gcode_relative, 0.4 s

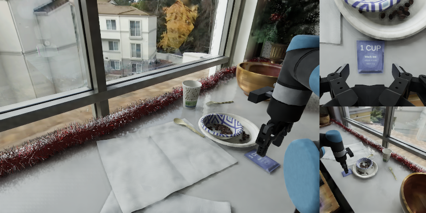R 239 -105 55, 0 0 -100, -19 -98 0, 78. Camera 175 415 393, 62 -63 -46, -70 -71 3

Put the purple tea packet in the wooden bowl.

G91 G1 X0.5 Y-0.1 Z-20.3 A0.0 B0.0 C0.0 S73.0
